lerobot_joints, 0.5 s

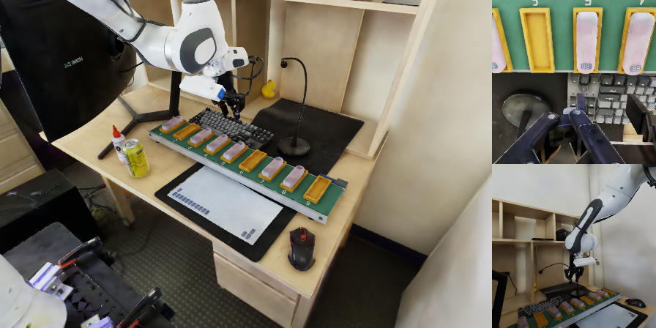R joints 11 24 -9 -110 1 148 3, 691 30 188, 25 -4 -97, 3 100 -3, 46. Camera 86 -468 632, 62 45 -64, 58 -81 -1
{"j1.pos": 11.4, "j2.pos": 23.8, "j3.pos": -9.0, "j4.pos": -109.7, "j5.pos": 0.9, "j6.pos": 148.4, "j7.pos": 3.2, "grip.pos": 52}

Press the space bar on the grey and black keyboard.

{"j1.pos": 9.2, "j2.pos": 18.7, "j3.pos": -7.7, "j4.pos": -114.2, "j5.pos": 3.2, "j6.pos": 145.4, "j7.pos": -1.4, "grip.pos": 52}
